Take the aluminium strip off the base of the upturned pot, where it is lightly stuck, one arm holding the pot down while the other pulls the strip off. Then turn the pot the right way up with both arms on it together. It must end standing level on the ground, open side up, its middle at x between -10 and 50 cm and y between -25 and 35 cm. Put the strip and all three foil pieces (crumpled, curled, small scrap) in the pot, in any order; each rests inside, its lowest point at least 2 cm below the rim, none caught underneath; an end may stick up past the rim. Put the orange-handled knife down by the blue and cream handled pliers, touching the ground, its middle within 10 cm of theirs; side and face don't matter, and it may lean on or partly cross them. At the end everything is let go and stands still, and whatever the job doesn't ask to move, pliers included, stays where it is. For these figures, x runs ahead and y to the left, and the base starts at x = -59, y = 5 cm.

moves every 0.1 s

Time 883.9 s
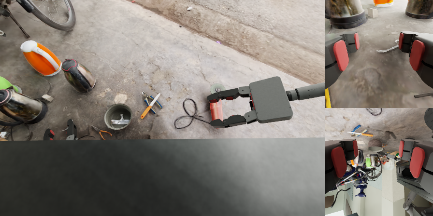C566 R562671323415553500500499400106e669575266 L347727318455540580589507546106e383622200 E500565

L496500503
L496500503
L496500503
L497500502
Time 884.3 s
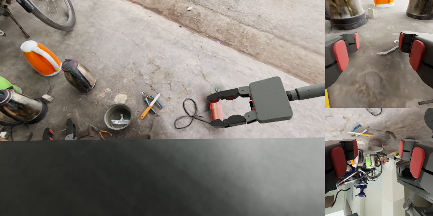C566 R562671323415553500500499400106e669575266 L345727320455539580589507546106e383622201 E500565

L497500502
L498500502
L498499502
L497500501
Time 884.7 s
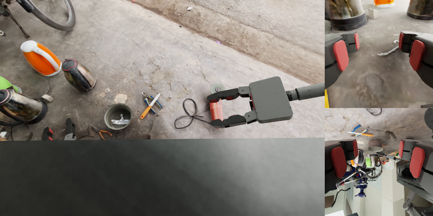C566 R562671323415553500500499400106e669575266 L344727320455539580589507546106e382622201 E500565

L497500501
L497500501
L497500502
L497500502
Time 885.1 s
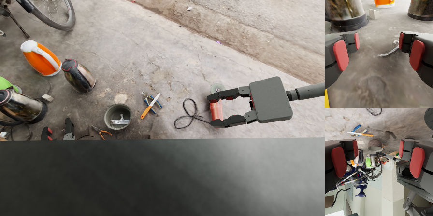C566 R562671323415553500500499400106e669575266 L343727321455539580589507546106e381622202 E500565

L497500502
L498500501
hold
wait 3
L503500503
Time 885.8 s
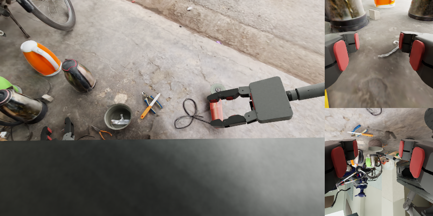C566 R562671323415553500500499400106e669575266 L342727321455539580589507546106e381622202 E500565

L505500506
L503500509
L500500510
L497500506
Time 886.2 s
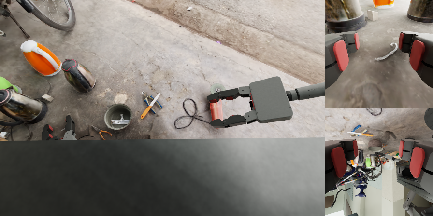C566 R562671323415553500500499400106e669575266 L343727325455539581589507546106e381623204 E500565

L495500502
L493500501
L492499502
L493499502
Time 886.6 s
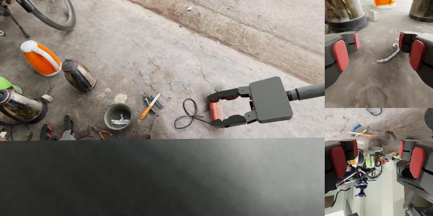C566 R562671323415553500500499400106e669575266 L340727325455539580589508545106e380623204 E500565

L494500501
L494500500
L494500500
L495500501
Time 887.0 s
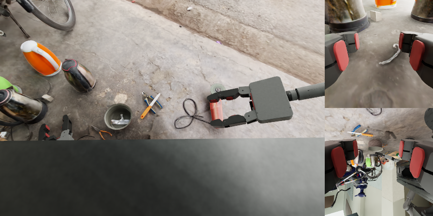C566 R562671323415553500500499400106e669575266 L338727325455539580589507546106e379623205 E500565

L497500501
L497500500
L497500499
L496500499
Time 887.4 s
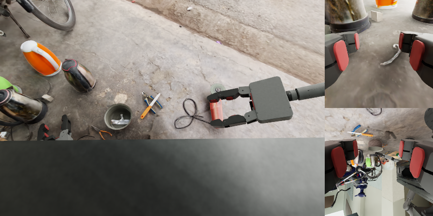C566 R562671323415553500500499400106e669575266 L336727326455539580589507546106e378623205 E500565

L496500500
L496500500
L497500499
L498500500
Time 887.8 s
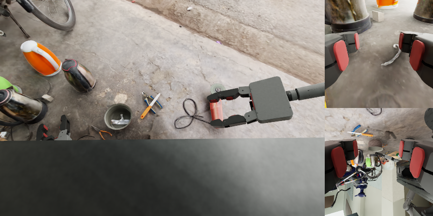C566 R562671323415553500500499400106e669575266 L335727325455539580589507546106e377622205 E500565

L498500500
L497500499
L496500499
L496500499
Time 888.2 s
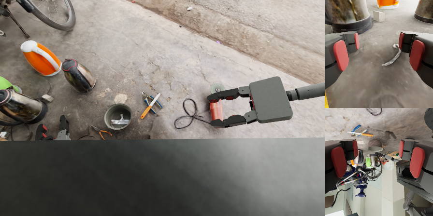C566 R562671323415553500500499400106e669575266 L334727325455539580589507546106e376622205 E500565

L497499499
L498500499
hold
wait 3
L506499500501500500500
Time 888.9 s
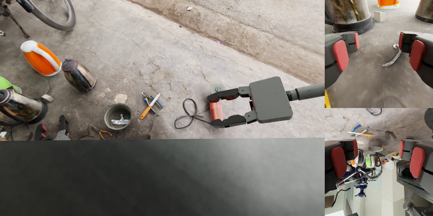C566 R562671323415553500500499400106e669575266 L333727325455539580589507546106e376622205 E500565

L512498500501500499500
L514499499501500498500
L515500499501500497500
L514499500501500497500
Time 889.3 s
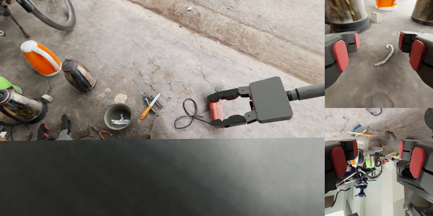C566 R562671323415553500500499400106e669575266 L338726326456539581589504546106e378623205 E500565

L514499500501500498500
L514500499501500498500
L513500500
L513500500
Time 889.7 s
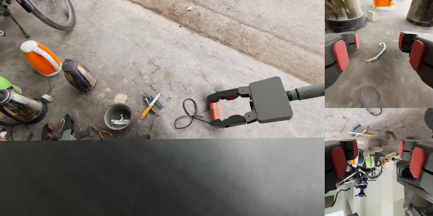C566 R562671323415553500500499400106e669575266 L343726326457539582589501546106e380623204 E500565

L514500501
L512501501
L511501501
L511501502
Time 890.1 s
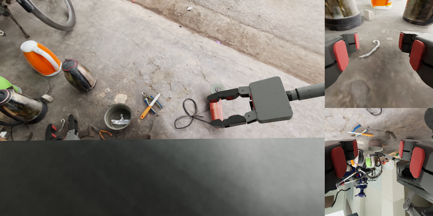C566 R562671323415553500500499400106e669575266 L348726325457539581589501546106e383624203 E500565

L510501502
L508501500
L507500501
L507500502
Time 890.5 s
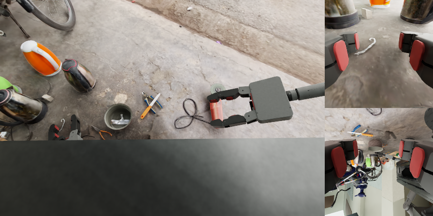C566 R562671323415553500500499400106e669575266 L352727326457539581589501546106e385624204 E500565

L507501502
L505501501
L505500500
L505500500
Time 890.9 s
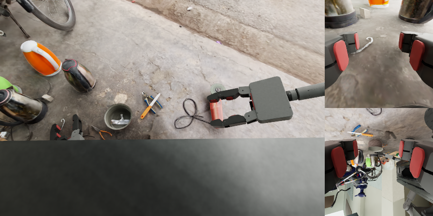C566 R562671323415553500500499400106e669575266 L354727326457539581589501546106e386625204 E500565

L505500501
L504500501
L503500501
L503500501
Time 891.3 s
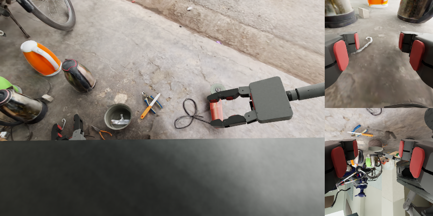C566 R562671323415553500500499400106e669575266 L355727326457539581589501546106e387625204 E500565

L503500501
L504500501
L504500501
L504500501
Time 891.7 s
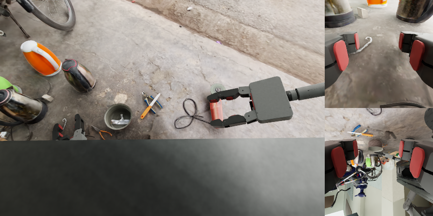C566 R562671323415553500500499400106e669575266 L357727327457539581589501546106e388625204 E500565

L503500500
L503500501
L503500501
L503500501
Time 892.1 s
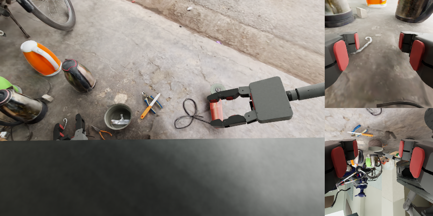C566 R562671323415553500500499400106e669575266 L358727327457539581589501546106e389625205 E500565

L503500501
L502500501
L501500500
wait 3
L496499497
L491498495
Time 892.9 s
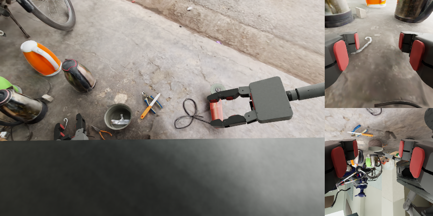C566 R562671323415553500500499400106e669575266 L358727328457539582589501546106e389625205 E500565

L494500492
L499501490
L501501489
L501500491
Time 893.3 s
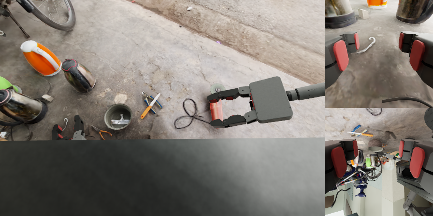C566 R562671323415553500500499400106e669575266 L357726324457539582589501546106e388625203 E500565

L504500496
L506501500
L507501501
L504500501
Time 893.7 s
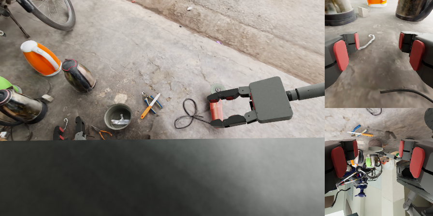C566 R562671323415553500500499400106e669575266 L359727323457539581589501546106e389625202 E500565

L503500501
L504500501
L505500501
L505500501
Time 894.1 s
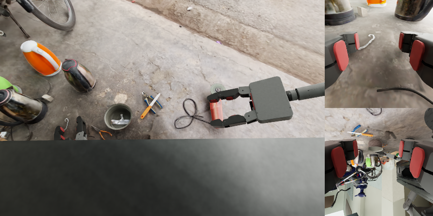C566 R562671323415553500500499400106e669575266 L360727323457539581589501546106e390625203 E500565

L503500501
L502500501
L503500501
L504500501
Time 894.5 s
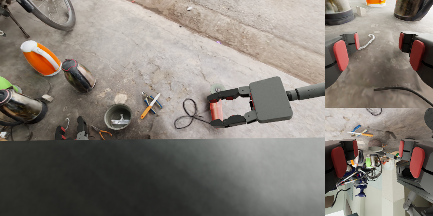C566 R562671323415553500500499400106e669575266 L362727323457539581589501546106e391625203 E500565

L504500500
L504500501
L503500501
L502500501
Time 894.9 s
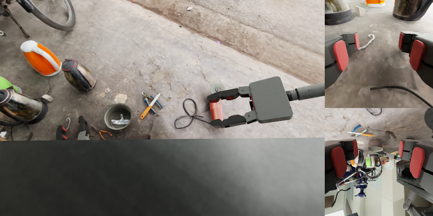C566 R562671323415553500500499400106e669575266 L363727324457539581589501546106e392625203 E500565

L503500501
L504500501
L504500501
L503500501
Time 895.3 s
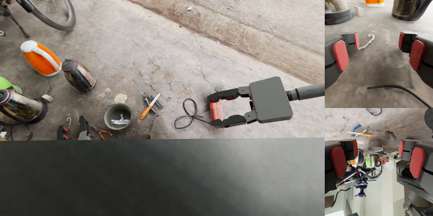C566 R562671323415553500500499400106e669575266 L364727324457539581589501546106e393626203 E500565

hold
hold
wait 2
L497498498
L494496497
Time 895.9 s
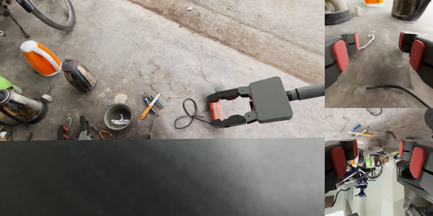C566 R562671323415553500500499400106e669575266 L365727325457539582589501546106e392625203 E500565

L496498498
L495497500502505501500
L493495502503510501500
L492495503502510502500
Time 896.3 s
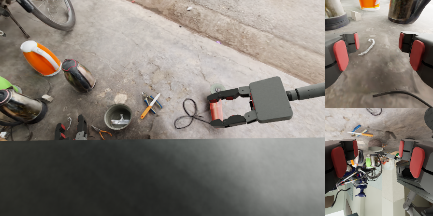C566 R562671323415553500500499400106e669575266 L362724326464536586592501538106e386624203 E500565

L495498503502508502500
L497499503502506501500
L497498504501505501500
L497499503501505501500
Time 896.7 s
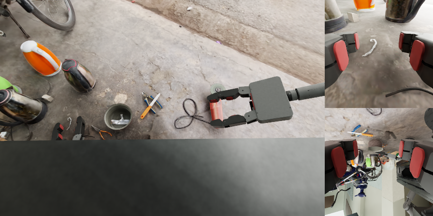C566 R562671323415553500500499400106e669575266 L360725325470535589595502531106e380623204 E500565

L498500503501504501500
L498499504501504501500
L498499504501504501500
L497499503501505501500
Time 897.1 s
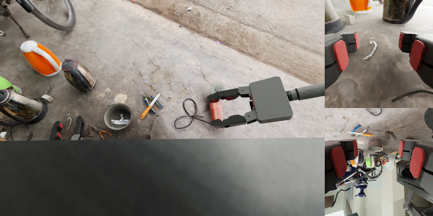C566 R562671323415553500500499400106e669575266 L359725326476533591597503524106e376623207 E500565

L498499502501504500500
L498500502501503501500
L498500503501504501500
L498499504501504501500
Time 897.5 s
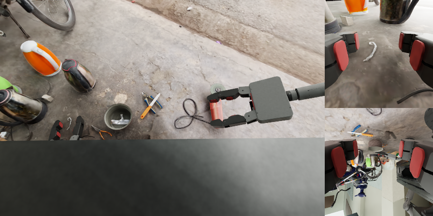C566 R562671323415553500500499400106e669575266 L359725327481532593598504519106e374623210 E500565

L497499504501504501500
L498500503501504501500
L499499503501504500500
L499499502
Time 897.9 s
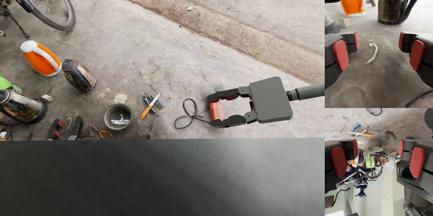C566 R562671323415553500500500400106e669575266 L358725328485530594599504514106e372624213 E500565

hold
hold
hold
hold
L499500503500500500484
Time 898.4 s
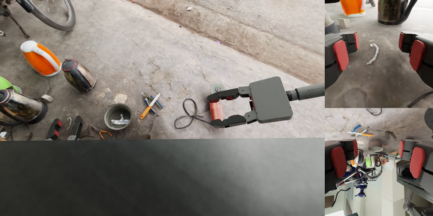C566 R562671323415553500500500400106e669575266 L357725329486530594599504514090e372624214 E500565

L497499507500500500484
L496499508500500500517
L497500506
L498500506500500500482
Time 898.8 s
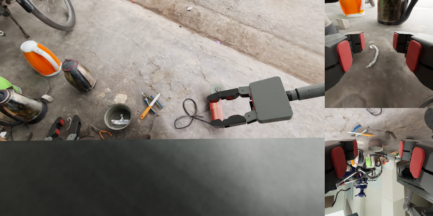C566 R562671323415553500500500400106e669575266 L357725331486531594599504513073e371624215 E500565

L499501506500500500492
L499501506500500500509
L499501505
L500500503500500500516
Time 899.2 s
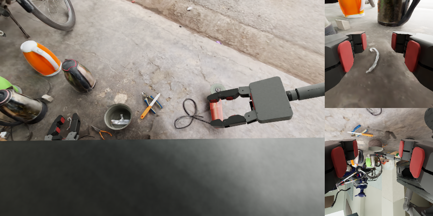C566 R562671323415553500500500400106e669575266 L356725334486530594599504513067e371624217 E500565

L500502501
L500504499500500500509
L500503499500500500506
L500501500
